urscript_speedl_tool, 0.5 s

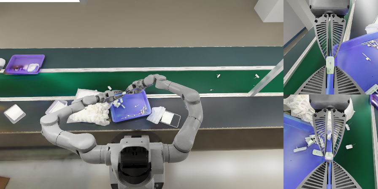R -109 1211 787, -62 77 16, -31 -43 85, 7. L -149 1221 775, 72 48 51, 31 43 -85, 17. Camera 1326, 1 85 53, 100 -1 0

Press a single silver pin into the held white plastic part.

speedl(in_tool([0.014, 0.000, 0.000, 0.00, 0.00, 0.00]), a=5) # right
rq_move(255) # right
speedl(in_tool([0.000, 0.000, 0.000, 0.00, 0.00, 0.00]), a=5) # left
rq_move(255) # left
